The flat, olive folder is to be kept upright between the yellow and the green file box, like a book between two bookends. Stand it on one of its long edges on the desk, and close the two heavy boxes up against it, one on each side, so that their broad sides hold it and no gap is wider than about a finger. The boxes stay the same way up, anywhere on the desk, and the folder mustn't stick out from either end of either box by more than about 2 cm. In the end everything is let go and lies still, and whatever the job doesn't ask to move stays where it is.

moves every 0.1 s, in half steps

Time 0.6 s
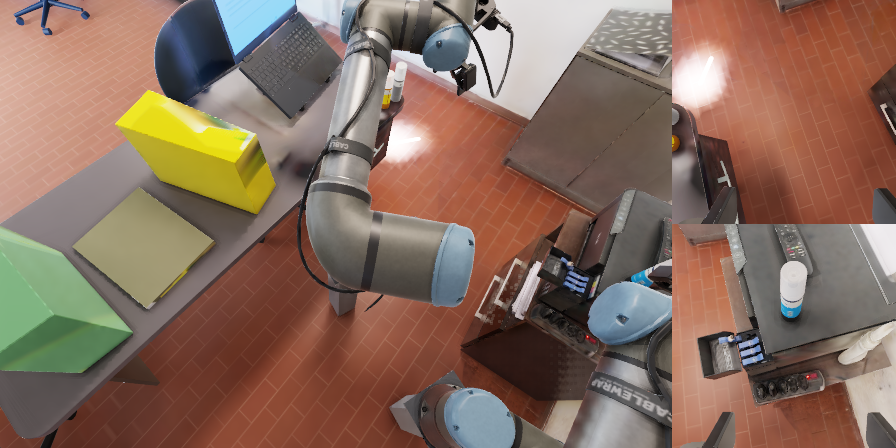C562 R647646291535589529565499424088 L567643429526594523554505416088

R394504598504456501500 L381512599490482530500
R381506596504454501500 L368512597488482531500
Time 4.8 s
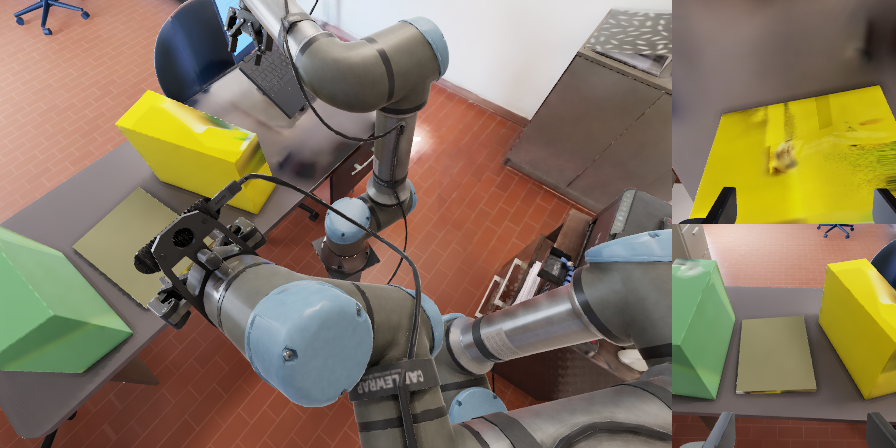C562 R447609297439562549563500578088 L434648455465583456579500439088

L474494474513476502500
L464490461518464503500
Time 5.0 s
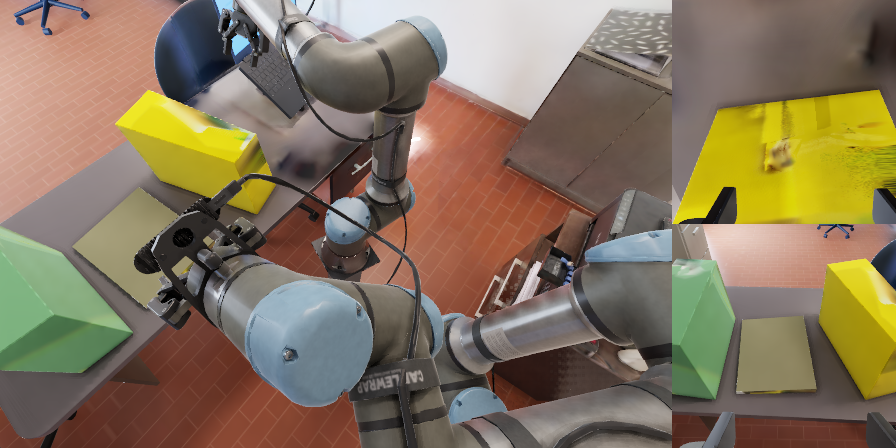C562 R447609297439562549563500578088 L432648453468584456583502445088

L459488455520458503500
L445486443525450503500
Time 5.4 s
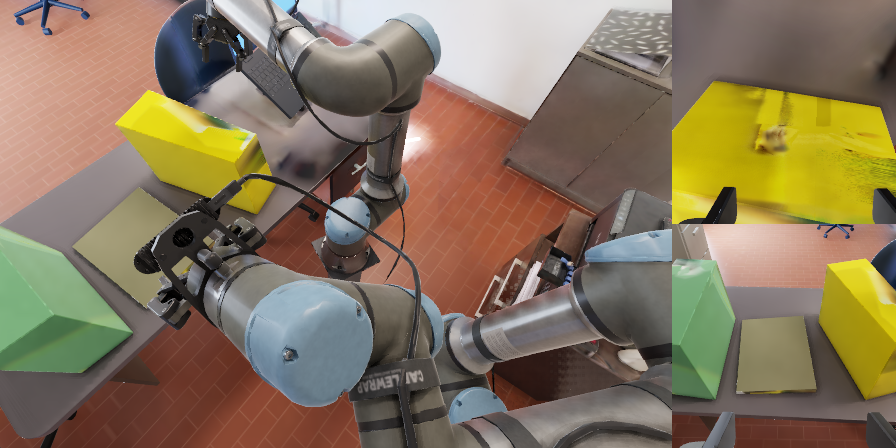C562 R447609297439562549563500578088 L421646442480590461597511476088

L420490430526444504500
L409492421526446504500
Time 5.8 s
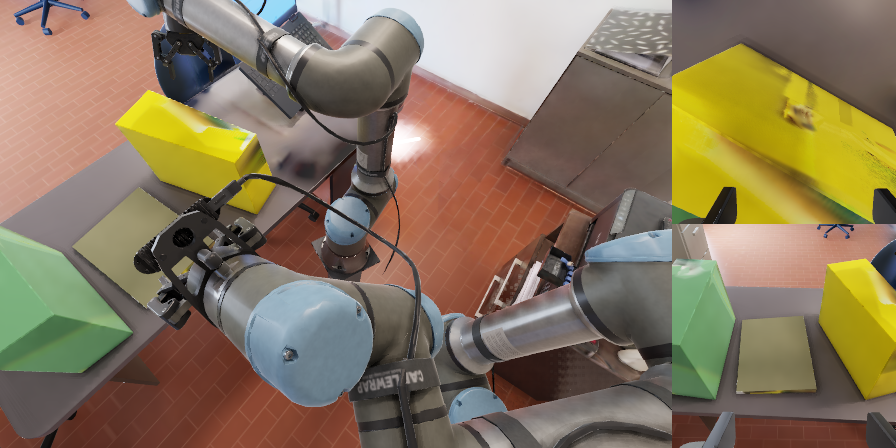C562 R447609297439562549563500578088 L407645430489595470599514508088

L381498409525448503500
L375504404525450503500
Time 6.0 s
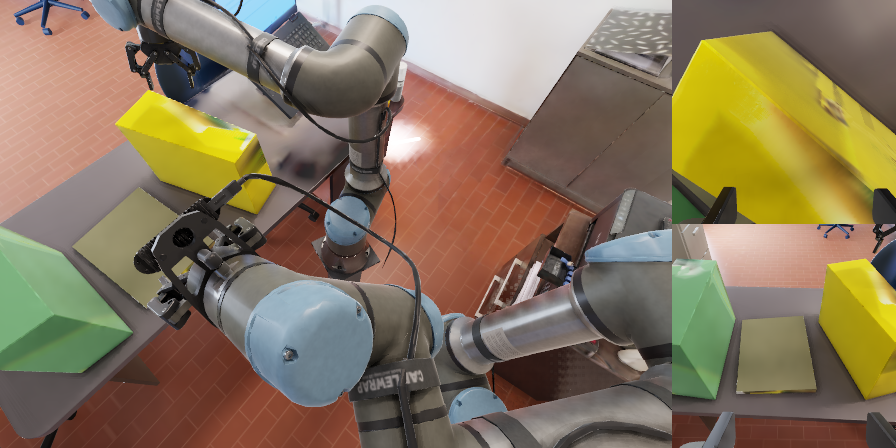C562 R447609297439562549563500578088 L394645419493597477595514529088

L373504403525450503500
L372508404522452504500
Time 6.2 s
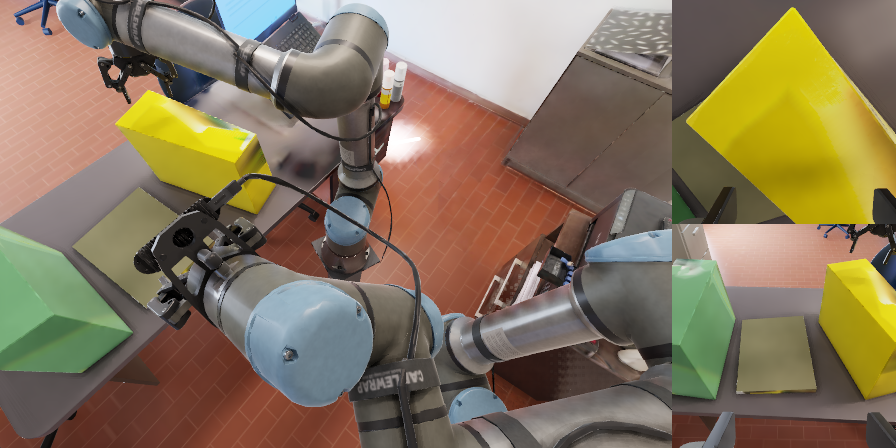C562 R447609297439562549563500578088 L385645413495598482591512540088

L371514409520454503500
L369524415520458503500
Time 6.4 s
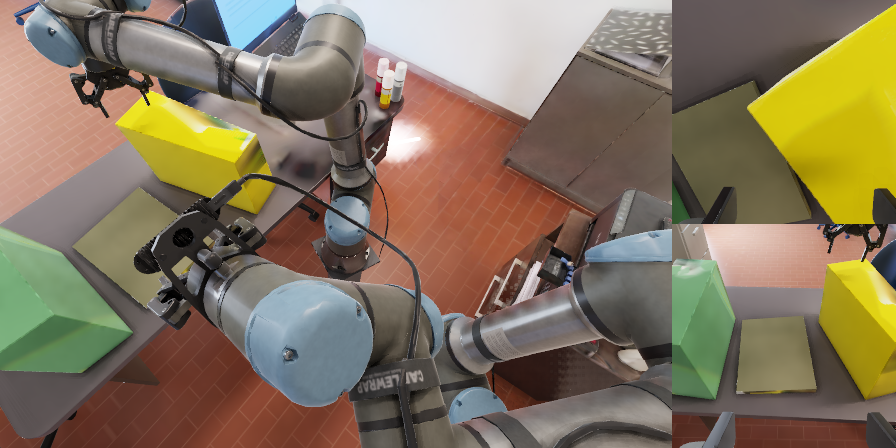C562 R447609297439562549563500578088 L371646402496599489582509557088

L368530419520460503500
L369542425518466503500
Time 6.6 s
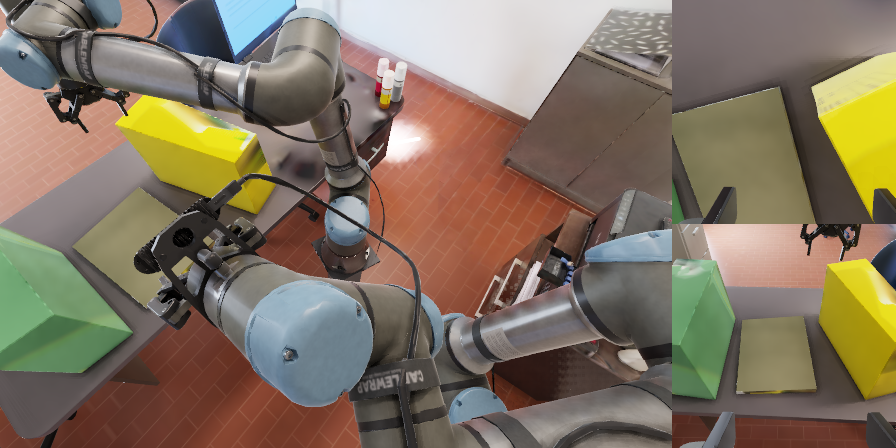C562 R447609297439562549563500578088 L359649395496600495574506567088

L369550429513468502500
L375564437512474501500
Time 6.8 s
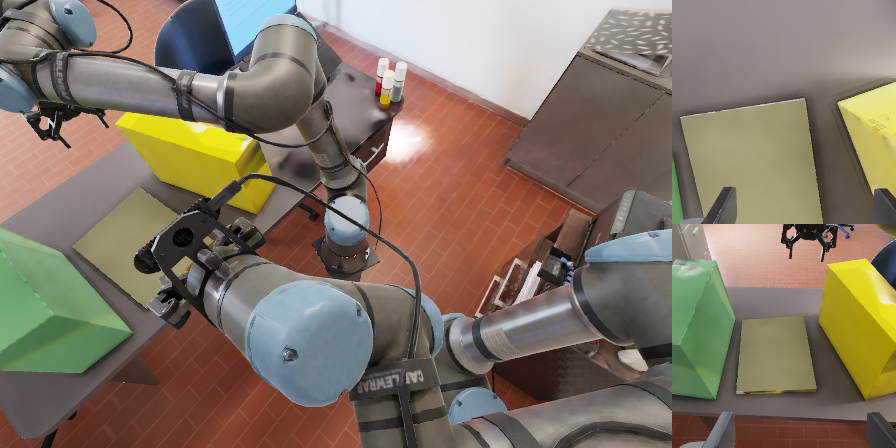C562 R447609297439562549563500578088 L347654389496600498567504574088

L382574444509478501500
L400590457509484501500
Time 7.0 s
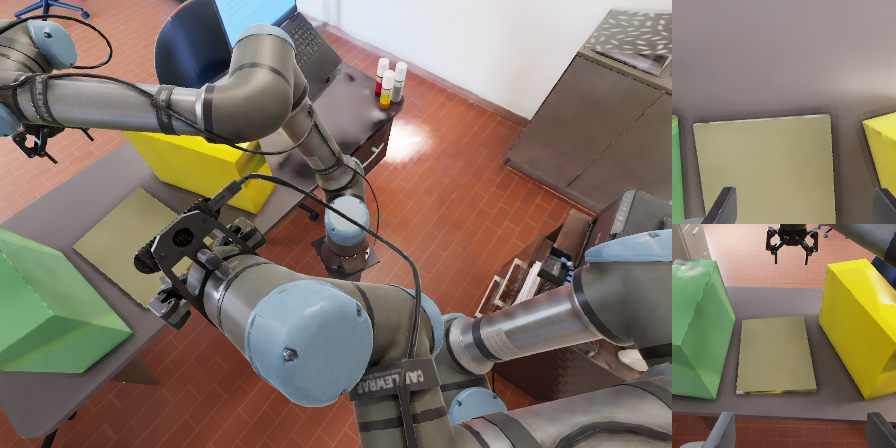C562 R447609297439562549563500578088 L339659385496600501563502577088

L411598465506486502500
L433610476504490501500
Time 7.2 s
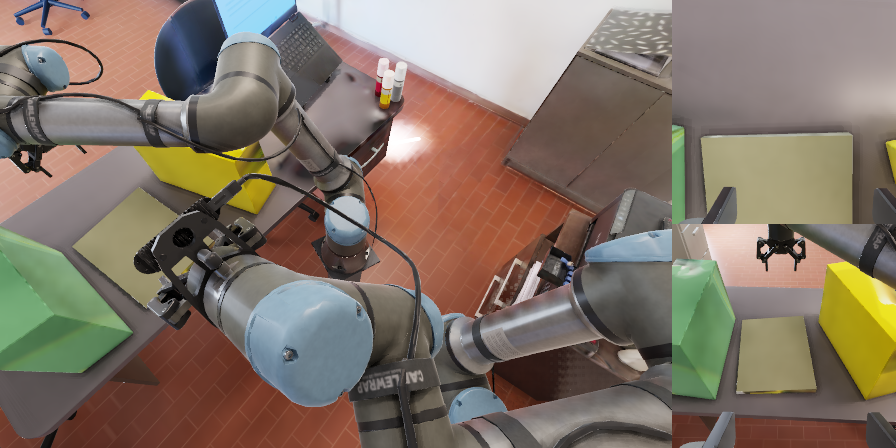C562 R447609297439562549563500578088 L329669381495600503559501581088

L446622483503494500500
L461622492
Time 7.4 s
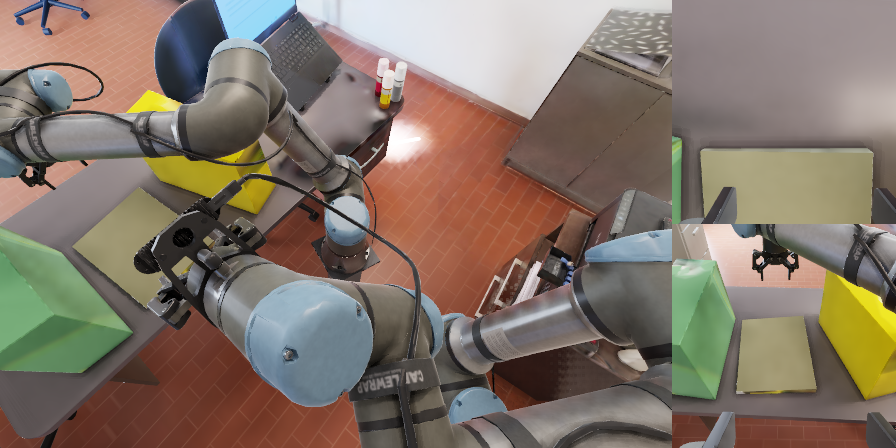C562 R447609297439562549563500578088 L325680380495600503558500582088

L469616495
L480598497
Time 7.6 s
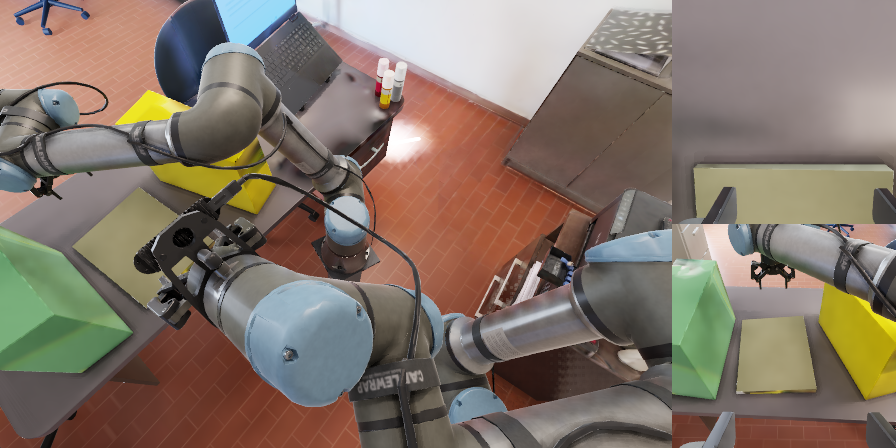C562 R447609297439562549563500578088 L322690379495600503558500582088

L484584498
L488556499
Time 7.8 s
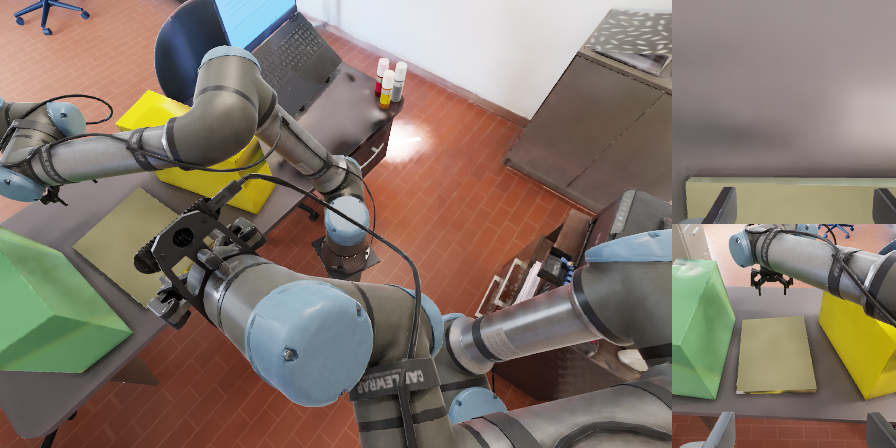C562 R447609297439562549563500578088 L321697379495600503558500582088

L493542500
L497520500
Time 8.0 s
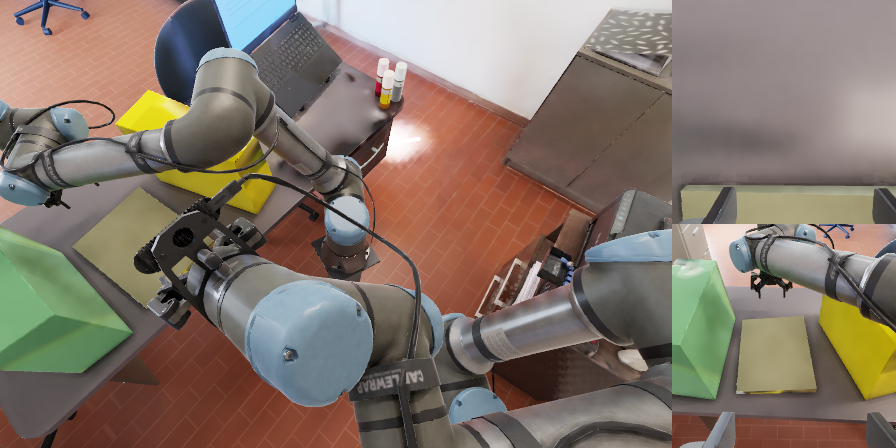C562 R447609297439562549563500578088 L320699379495600503558500582088

L499512502
hold
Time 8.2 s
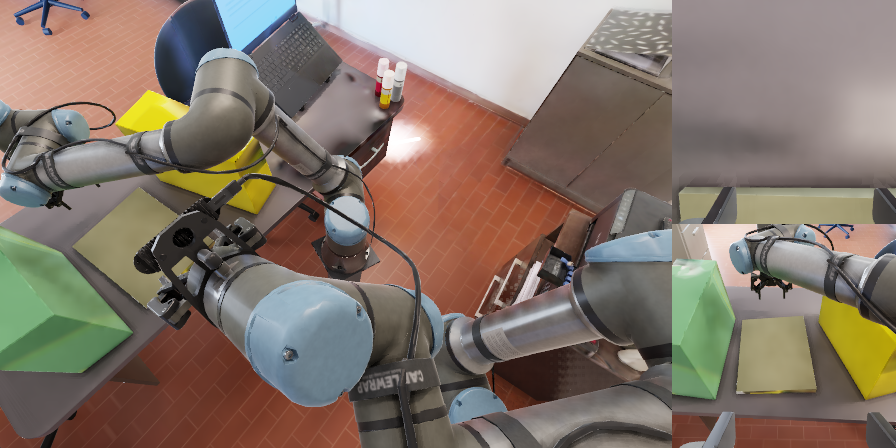C562 R447609297439562549563500578088 L320701379495600503558500582088

hold
hold
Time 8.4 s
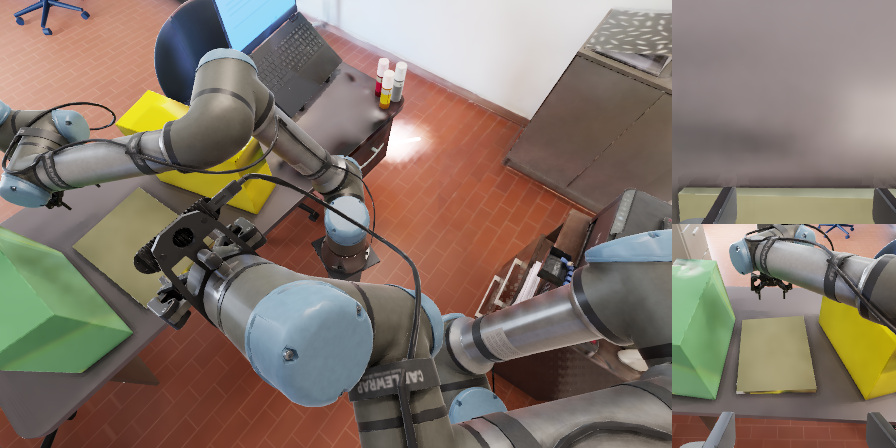C562 R447609297439562549563500578088 L320701379495600504558500582088

hold
R498514499496502505500 L500510500
R494528498493504510500 L500518500
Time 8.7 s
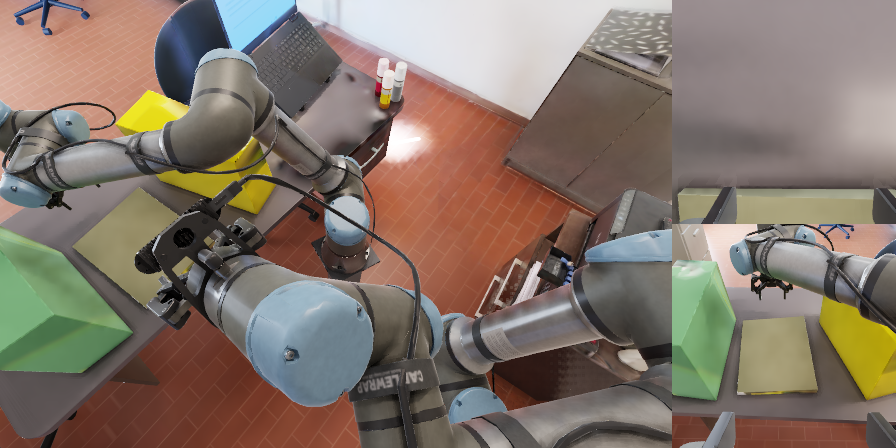C562 R447609297439562549563500578088 L320701379495600504558500582088

R488562496487510521500 L500540500
R482584494483512527500 L502556501
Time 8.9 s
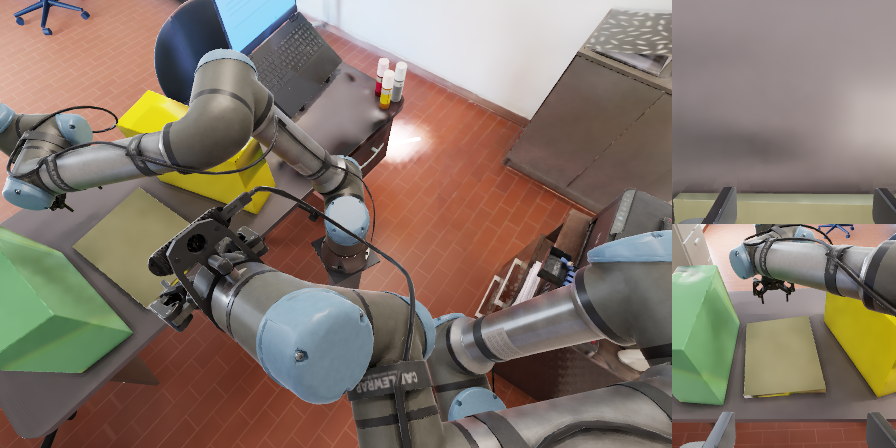C562 R445615297436560548565509575088 L320705379495600504558500582088

R476614492477516538492 L502572501
R473628490474516543492 L502576501
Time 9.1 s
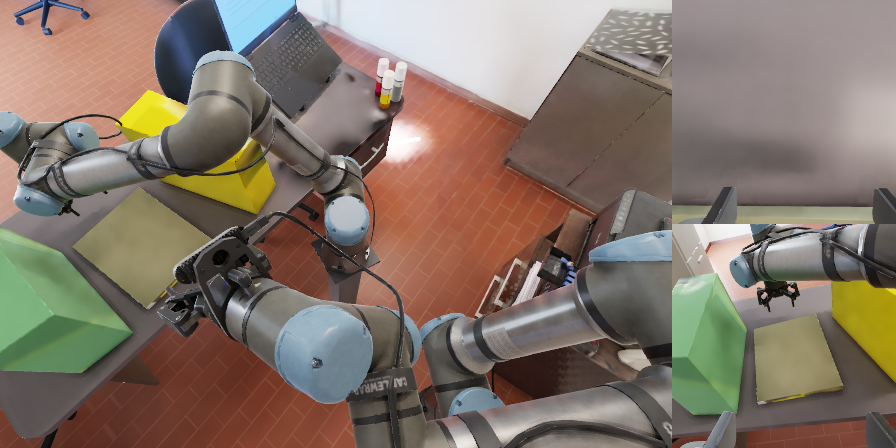C562 R443626296431555547567522571083 L320711379495600504558500582088

R471638492470518548489 L503568500
R470640490471518546500 L504558498
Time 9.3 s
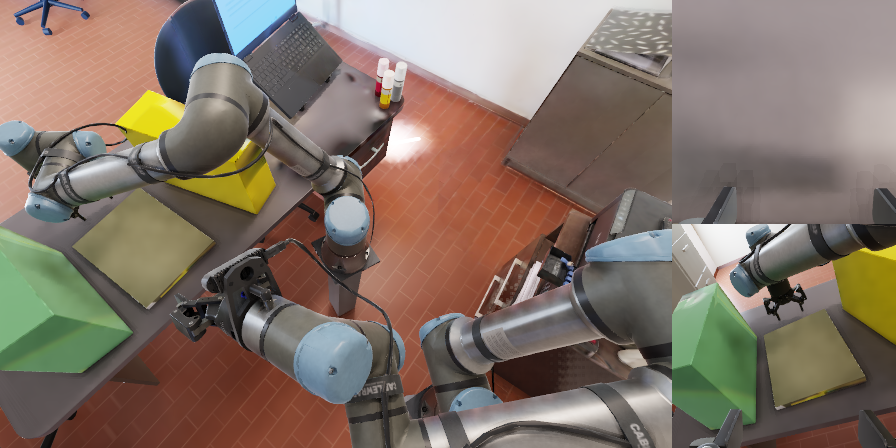C562 R441638295426549546566539565078 L320717379495600504558500582088

R470640490471520546493 L510538493
R471640489471520546500 L515528489
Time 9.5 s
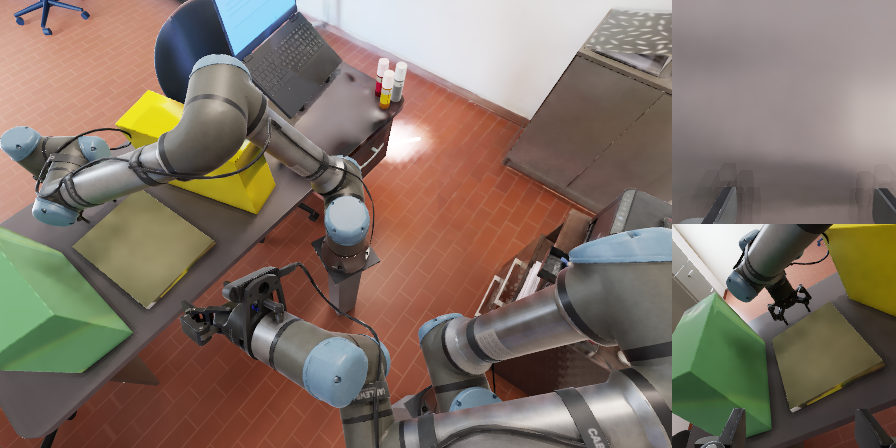C562 R438647294423543547564550559076 L320720379495600504558500582088

R471640492471518546493 L525514483
R470640490471518546500 L527502480
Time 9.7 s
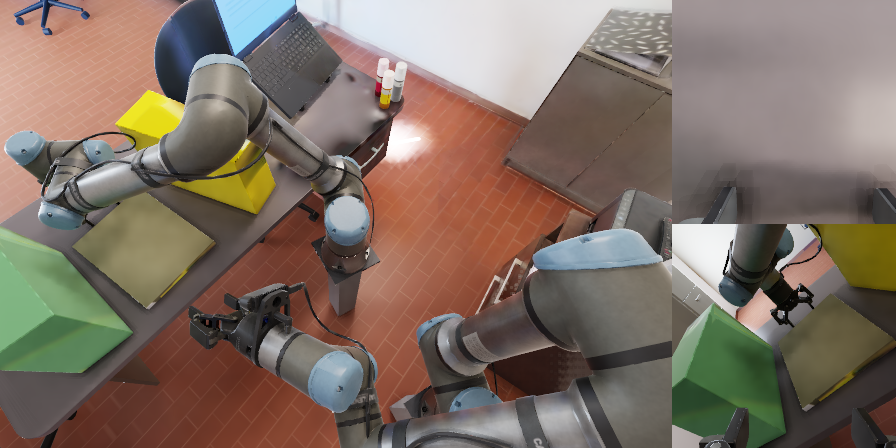C562 R435663293419534548557567547071 L323722377495600504558500582088

R470640490471518546493 L533496475
R471640489471520546500 L536496471500502500500
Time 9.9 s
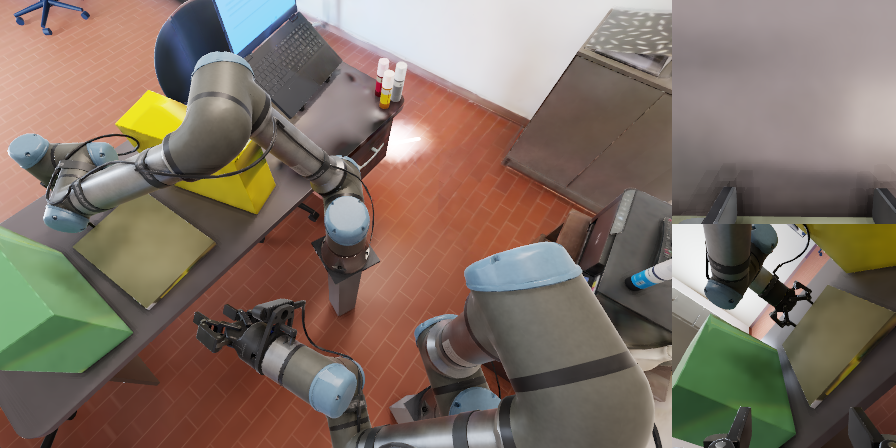C562 R432675293418526550548579538067 L326722375495600504558500582088

R472636494473518544493 L541496468
R472634497474518543500 L545496466500504500500
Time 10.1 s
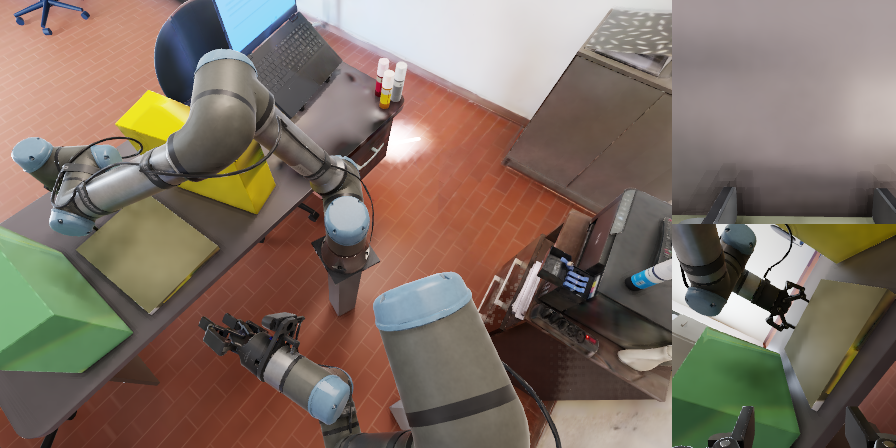C562 R430684292418521553541586530065 L328722373496600504558499581088

R469620505475516541500 L546496464500504500500
R469610509477516538500 L545496466500506500500
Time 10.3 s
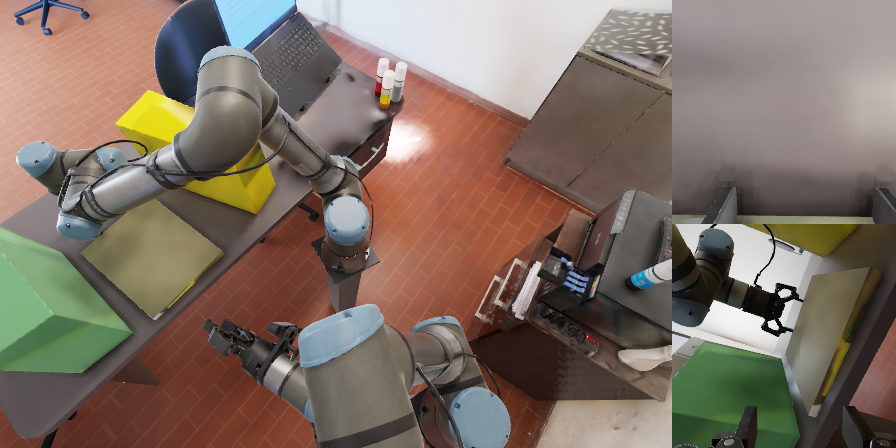C562 R428695292418514556530593521061 L333722370496600504559499580088

R469596519479514536500 L543496465
R468590526478514534500 L545496466500506500500
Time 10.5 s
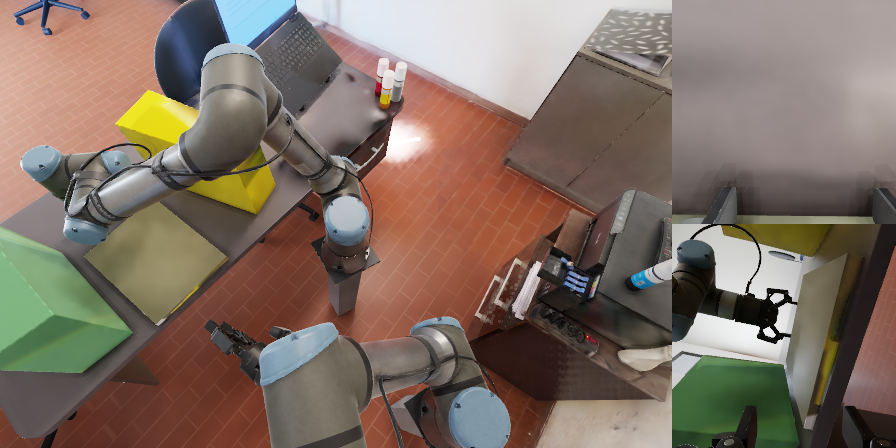C562 R424706294420507559517598512061 L337722366496600504561499579088

R473576527482512529500 L545496466
R474566523484510525500 L545498466500506500500
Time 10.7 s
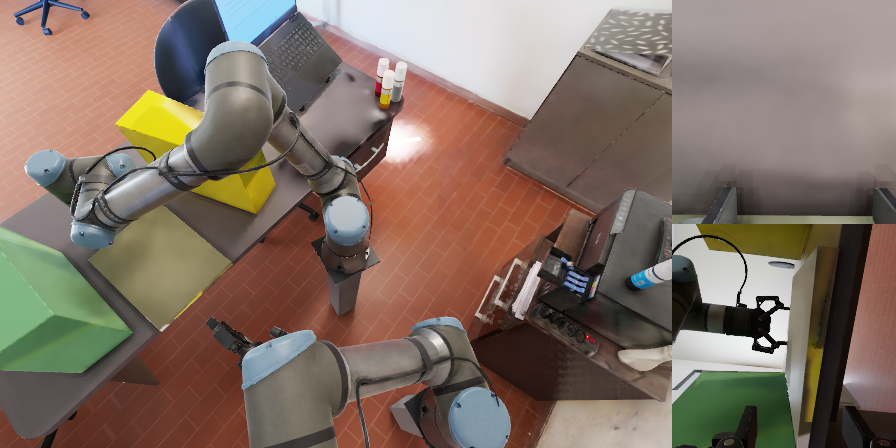C562 R421713297421503562509600505061 L341722363496600504562499578088

R484546515490508517500 L541498468
R488534513492506514500 L536498471499504502500
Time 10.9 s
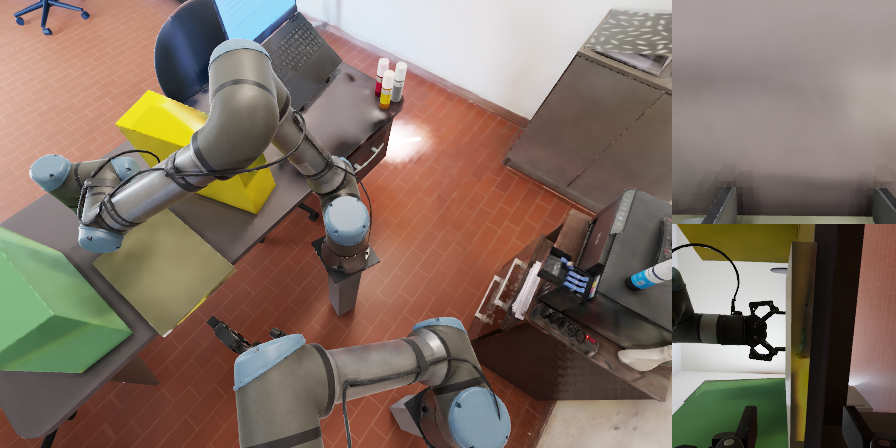C562 R420717298423501564503600502061 L345722360496600504563499577088

R495516506496502505500 L525496479
R498508503 L519496484
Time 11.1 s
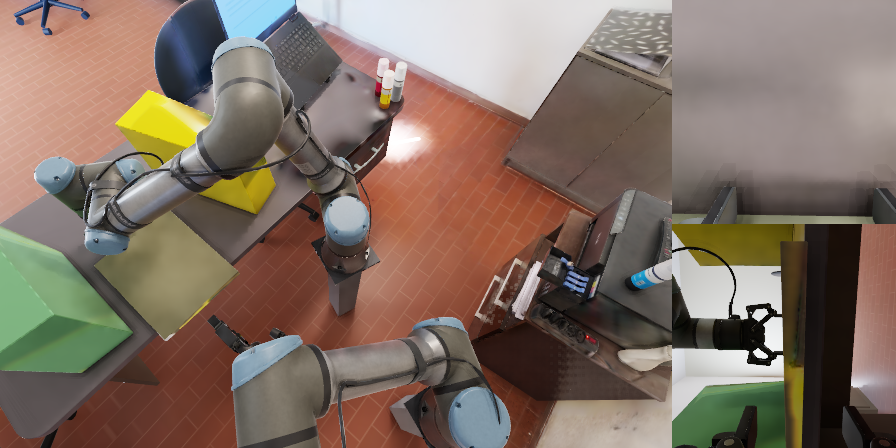C562 R419718299423500564501600501061 L347722359496600504564500577088

L509496491
L505498496
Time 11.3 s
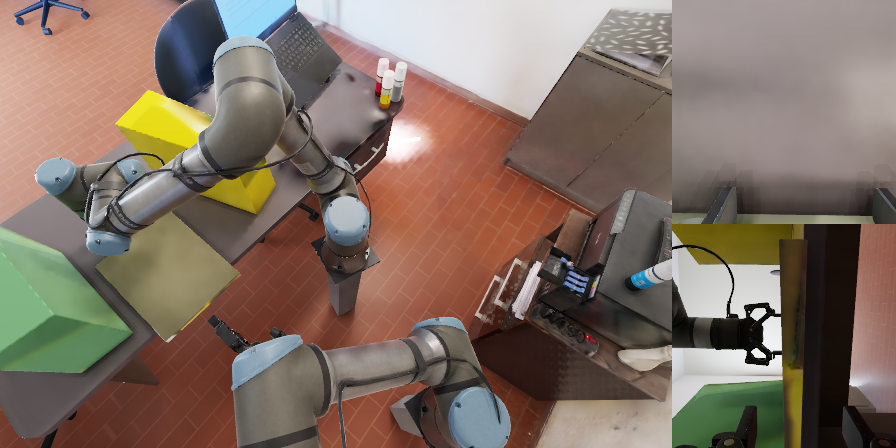C562 R419719299423501564501600501061 L348722358496600504564500577088

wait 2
R496500502 L500492500
R492500507 L499486502
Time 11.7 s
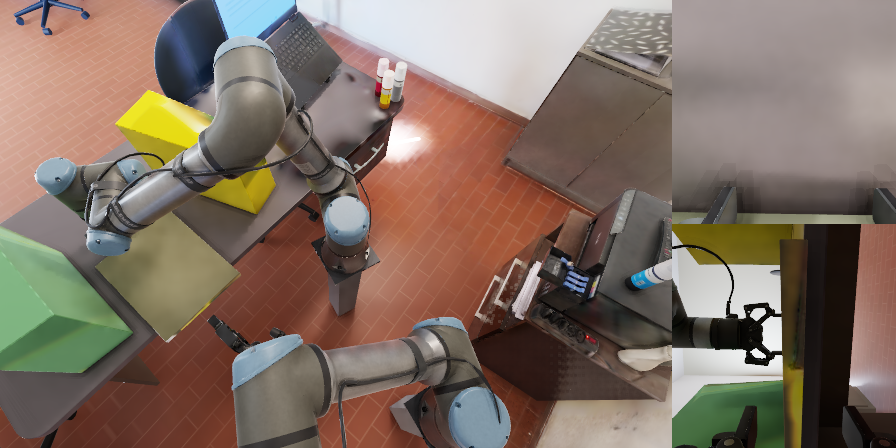C562 R419718299423501564501600501061 L348722358496600504564500577088

R483498517 L498458503
R474498526 L494436505
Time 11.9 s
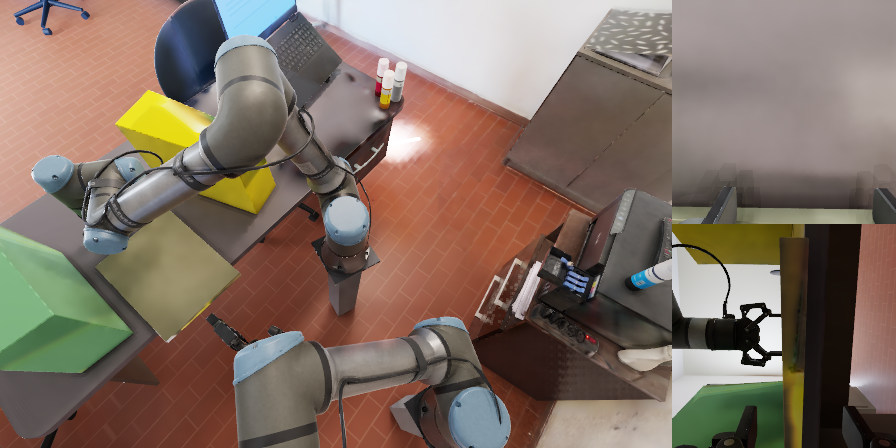C562 R417718300423501564501600501061 L348718358496600504564500577088

R464496533499500502494 L494396508
R461498536499498502494 L496376509
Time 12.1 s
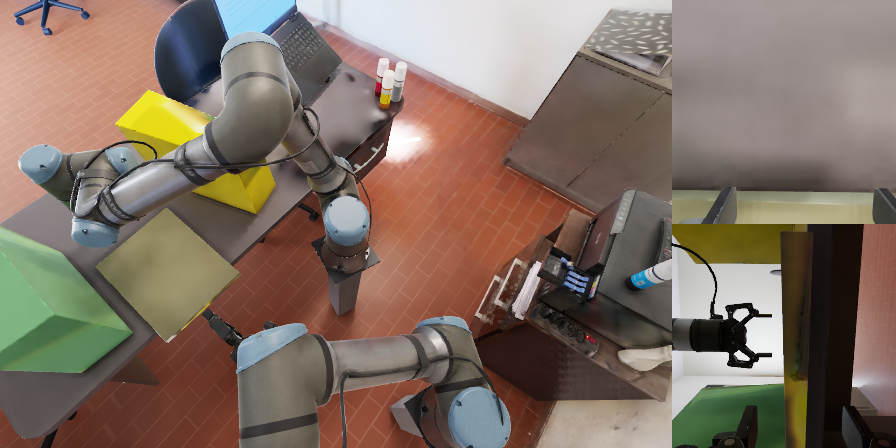C562 R414718303423501564501600500058 L347709359496600504564500577088

R460498538499498502491 L500350510
R461498536 L501344508
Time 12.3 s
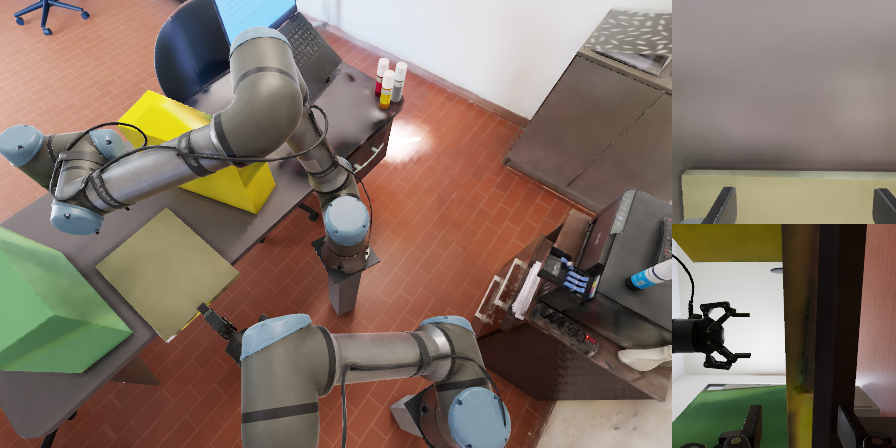C562 R411718306423500563501600500055 L347699359496600504564500577088

R468500531500500500488 L506338509500502500500
R475502524500500500491 L507338510
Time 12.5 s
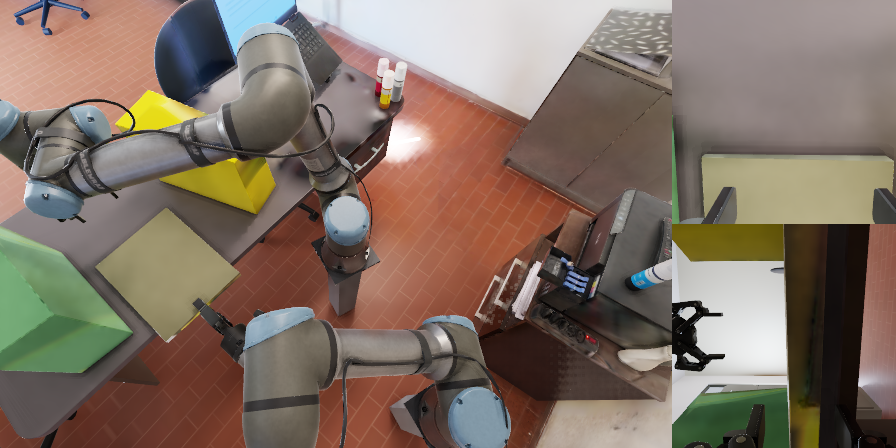C562 R408717309423500563500600500051 L347685360496600504564500577088

R485504514500500500460 L519344521496508499500
R492502507500500500460 L529350528491510499500
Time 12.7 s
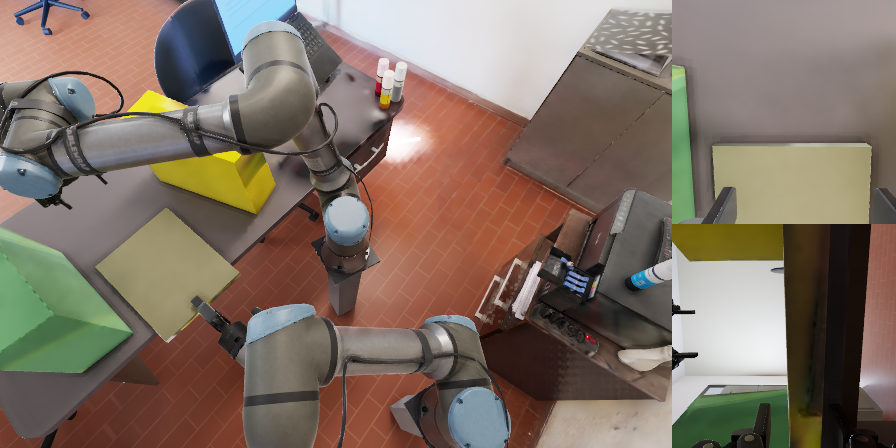C562 R406717311423500563500600500037 L349668362497600503566500575088

R499502502500500500460 L540372537487516498500
R499502502500500500469 L543388539487516498500
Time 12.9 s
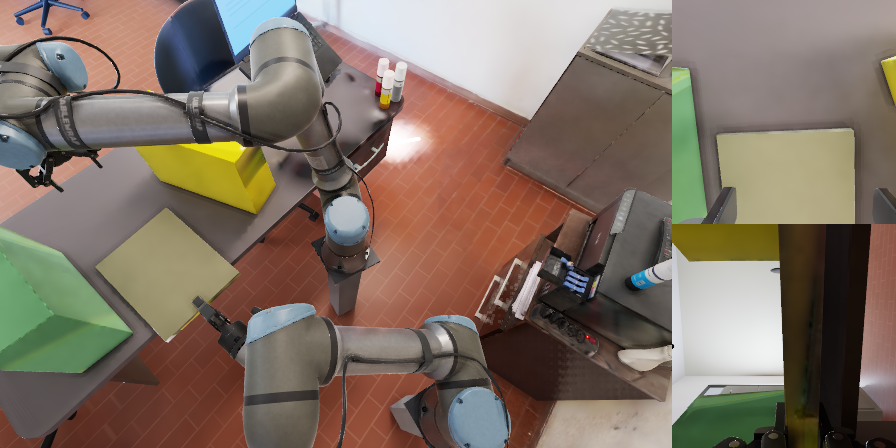C562 R406717311423500563500600500020 L353656365498600499569503572088

R500502500500500500481 L537422534488514499500
R500502500500500500481 L527444524493510500500
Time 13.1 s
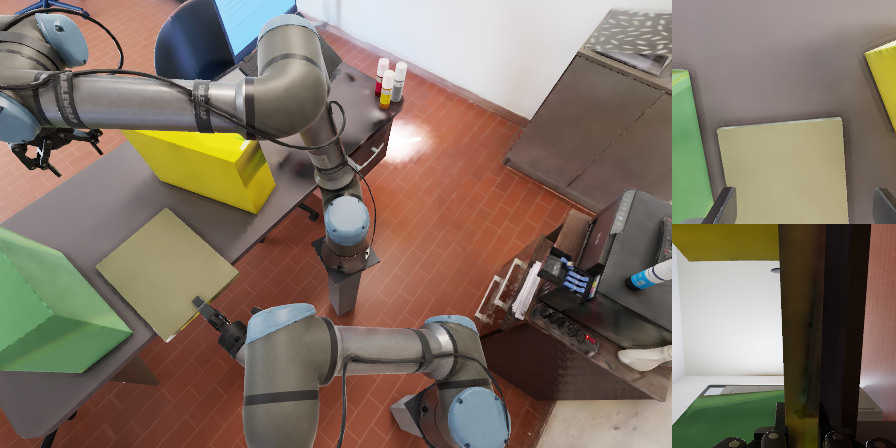C562 R406717311423500563500600500020 L356649368498600495572505569088

R500502500500500500481 L513476512496504499500
L505488506
